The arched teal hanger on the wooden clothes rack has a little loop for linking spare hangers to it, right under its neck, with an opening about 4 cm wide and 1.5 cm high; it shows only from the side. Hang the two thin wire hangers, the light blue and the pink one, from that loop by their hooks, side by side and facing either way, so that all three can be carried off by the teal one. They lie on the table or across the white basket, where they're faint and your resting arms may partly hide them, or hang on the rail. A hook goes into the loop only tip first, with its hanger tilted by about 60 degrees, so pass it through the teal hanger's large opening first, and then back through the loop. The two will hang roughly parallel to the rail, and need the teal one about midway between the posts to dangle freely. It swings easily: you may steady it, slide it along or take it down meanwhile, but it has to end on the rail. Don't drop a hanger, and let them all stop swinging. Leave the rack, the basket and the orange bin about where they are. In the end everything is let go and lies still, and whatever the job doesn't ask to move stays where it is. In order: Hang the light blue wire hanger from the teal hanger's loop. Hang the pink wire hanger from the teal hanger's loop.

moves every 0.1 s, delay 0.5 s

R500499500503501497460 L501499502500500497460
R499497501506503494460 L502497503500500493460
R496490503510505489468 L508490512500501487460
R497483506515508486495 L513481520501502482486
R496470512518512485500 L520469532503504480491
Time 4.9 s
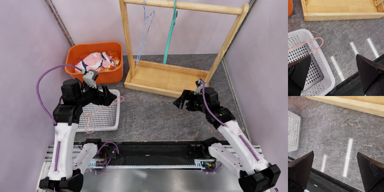C560 R545698347452554569584551518085 L452671348554545571584470455085

R496457519521516485500 L525462540503504479500
R495444524522518487500 L525457541504504481500
R496441526521519488500 L525450539507504483500
R500449523517519491500 L523449531509504485500
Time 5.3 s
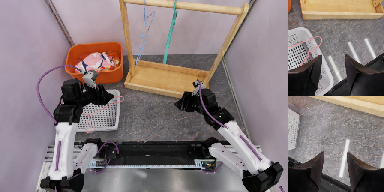C560 R542698345455555570587543523043 L452671349556544570583463457035

R501450521516519492500 L522449526509504486500
R500448518515518493500 L521451526508505487500
R497445517515517493500 L521454528507505488500
R495446516515516493500 L522457528506505488500
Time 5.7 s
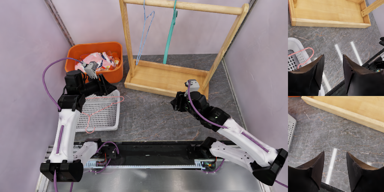C560 R536687348465547581593526525043 L458669361563539567575448460034

R497448516514516493500 L522457527506505488500
R498449515513516493500 L522456526506505488500
R498448516513516492500 L522455526506505488500
R497448515513516491500 L522456526506506488500
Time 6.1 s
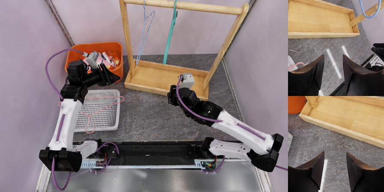C560 R531674353478539590597515518043 L463661370568531567569441458034

R498450514513516491500 L522458525505506488500
R498450515512517491500 L523459525505506488500
R500453515512517491500 L523460523504507488500
R502456514511516492500 L522462520504507488500
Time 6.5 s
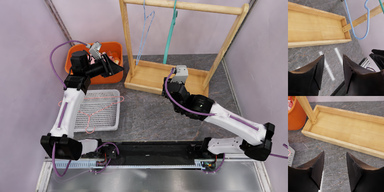C560 R526661358489529595599510509043 L468655379571526565562435457034

R505466510509514493500 L518465515505506490500
R506470510507512495500 L517469511505505491500
R506473510506511497500 L517471509505505493500
R506476511506510498500 L516471508506505493500
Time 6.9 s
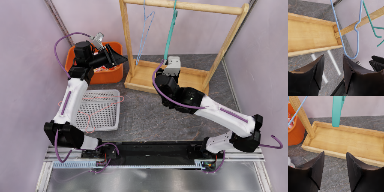C560 R520647363501519598600504498043 L474649388575520562555428457034

R506480509505509498500 L515473508506504494500
R507483509504508499500 L512476506506504495500
R508483509504508499500 L511476505506504495500
R509483510504508500500 L511476505506504496500
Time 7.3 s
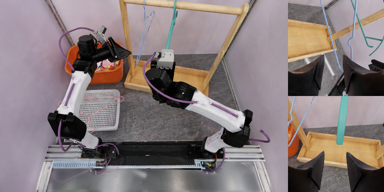C560 R519640366510512599599499490043 L478646393578516560548424457034

R509484509504508500500 L511477505506503496500
R508485509503507500500 L510478504506503496500
R508486506503506500500 L508479501506503496500
R509489504502506500500 L505480500506502497500
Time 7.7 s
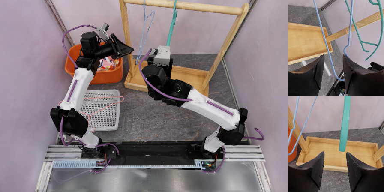C560 R518637368514509599599497486043 L481644396580514558545422457034

R509490503502505500500 L504479499507502497500
R509492503501505500500 L504479499507502498500
R508492503501504500500 L504479498507502498500
R508493502501504500500 L504482498506502498500
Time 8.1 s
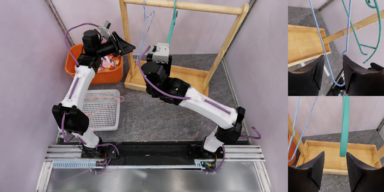C560 R517635370517507598599497483043 L483643398581513558543421457034

R508495502501504500500 L503489498504502499500
R506497501 L502497499
R503498500
hold
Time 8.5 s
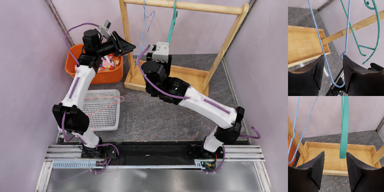C560 R518634370518506598598497482043 L484641398581511558542421455034

L499502501
L499502501
hold
hold
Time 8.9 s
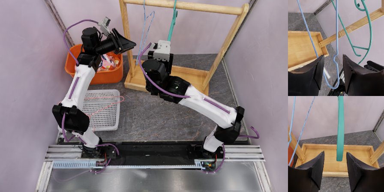C560 R520633371522505598598497479043 L485638397582507557541423451034

hold
R504500508 L506500502500500499500
R509500516 L513499505501501498500
R509501515 L513499505
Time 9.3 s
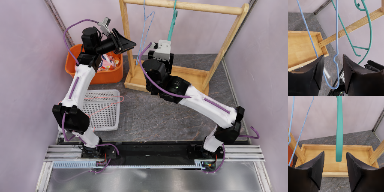C560 R520633371522505597598497478043 L485638398582507556541423451034

R508502517 L514498507
R504504515499496500500 L511496508503498498500
R503505516499495499500 L510494509504498498500
R502506512499495499500 L507494507504498498500
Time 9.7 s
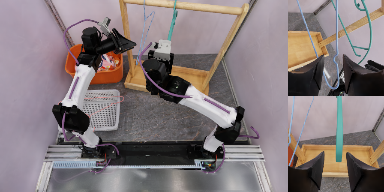C560 R521633372523505597597498477043 L486638398583507556540423451034

R499506510499495499500 L506496508503497499500
R497506508499495499500 L504497509502497499500
R499505509499496499500 L505496509502497500500
R500505510499497499500 L505497509502497500500
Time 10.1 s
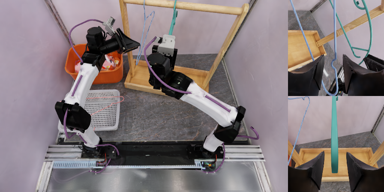C560 R525632378524505597597499476043 L491638398585506553537422449034

R499506510499497499500 L505498509501497500500
R498506510499497499500 L505499508500497500500
R496506509499497499500 L503500507500497500500
R495506507499497499500 L501500506500497500500
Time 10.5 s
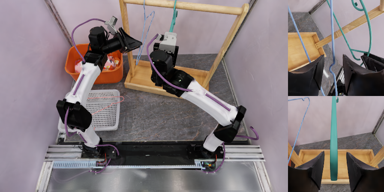C560 R525632381523505597597499477043 L493638400585505553537423448034

R494506505499497499500 L499501504500497500500
R494506503499497499500 L499501504500497500500
R495505503499497499500 L499501504500497500500
R495505503499497499500 L499501504500497500500
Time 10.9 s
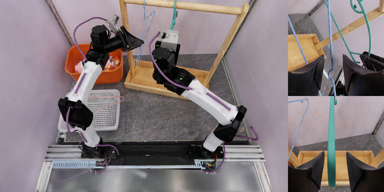C560 R527632383523505597597499477043 L495637401585504553536423447034

R496505502 L499501503
R497505502 L500501502
R498505501
R499505501
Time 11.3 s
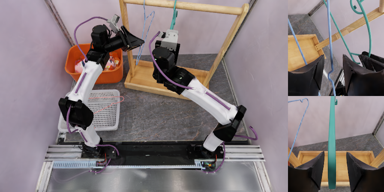C560 R527632383523505597597499477043 L495637401585504553537423448034

R499504500
R500502500
hold
hold
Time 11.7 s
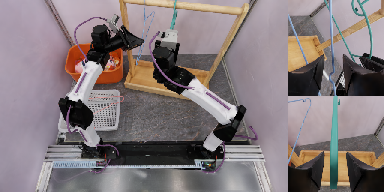C560 R526633384520505598598499480043 L494637402583504555538423448034

hold
L500502500
L500502499
L500502499
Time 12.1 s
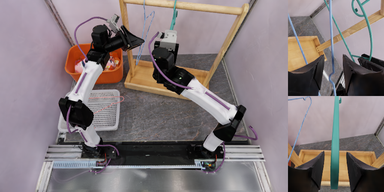C560 R525633384520505598598498480043 L495637402583504555538423448034

L500502499
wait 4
R501500500500501500460 L499499500500500500466
R501500500500501500460 L499499500500500500466
R501500500500500500470 L499499500500500500477
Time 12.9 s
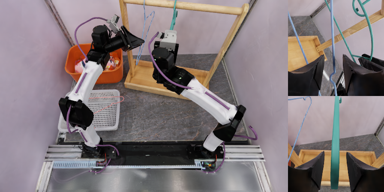C560 R525634384520505598598498480043 L495638402583504555538423449034

R500500500500500500488
R500500499500500500488
R500500500500500500488
hold
hold
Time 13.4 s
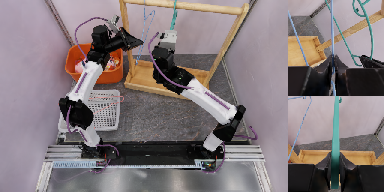C560 R525634384520505598598498480013 L495638402583504555538423449004

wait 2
R500498500 L500497499
R501496499 L500495498
R503495499 L499491496
R506494498 L499487495
R509494498 L498484494
R511494497500499500490 L499481493
R514494496 L498479493
R516494495500497500490 L498479492
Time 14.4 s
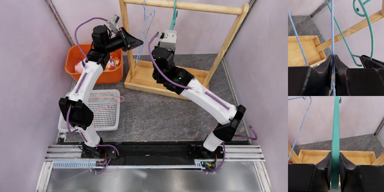C560 R525634384521505598598498480013 L495638402583505555538423449004

R515497494 L498479493
R512500495 L498478492
R508499495 L498475492504500499497
R504498497 L498473491505500499497
